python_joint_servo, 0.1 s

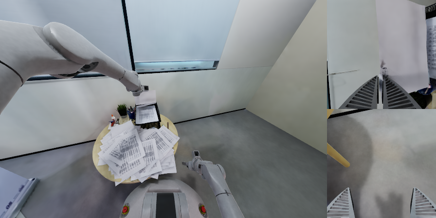R joints -67 1 1 -102 0 -55 0, 425 -227 -89, 49 0 -87, -2 -100 -1, 119. L joints -64 13 152 -71 -76 31 13, 858 258 378, 84 19 -51, -50 -12 -86, 8. Base. Camera 47 24 756, 82 -2 -58, -1 -100 2
right.servo_j([-1.176, 0.020, 0.009, -1.773, -0.001, -0.960, -0.006])
right.gripper.move(0.119)
left.servo_j([-1.117, 0.234, 2.651, -1.243, -1.333, 0.538, 0.223])
left.gripper.move(0.008)
base.move(0.000, 0.000, 0.000)

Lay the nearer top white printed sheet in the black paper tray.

left.servo_j([-1.117, 0.242, 2.652, -1.282, -1.349, 0.547, 0.259])
left.gripper.move(0.005)
